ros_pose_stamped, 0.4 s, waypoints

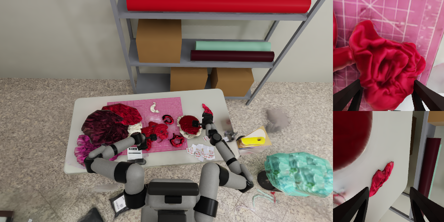R 557 -240 104, 81 13 -58, 58 4 82, 53. L 366 191 13, -1 -10 -99, -97 -24 4, 60. Camera -91 24 1344, 49 1 -87, 2 -100 0
right_pose: {position: {x: 0.5565, y: -0.2405, z: 0.1039}, orientation: {x: 0.594, y: 0.660, z: 0.359, w: 0.289}}
right_gripper: {position: 0.0530}
left_pose: {position: {x: 0.3656, y: 0.1909, z: 0.0130}, orientation: {x: 0.787, y: -0.615, z: 0.026, w: 0.045}}
left_gripper: {position: 0.0602}

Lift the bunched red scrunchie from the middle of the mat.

right_pose: {position: {x: 0.5283, y: -0.1960, z: 0.1268}, orientation: {x: 0.518, y: 0.686, z: 0.429, w: 0.279}}
right_gripper: {position: 0.0538}
left_pose: {position: {x: 0.3623, y: 0.1899, z: 0.0515}, orientation: {x: 0.787, y: -0.615, z: 0.025, w: 0.048}}
left_gripper: {position: 0.0538}
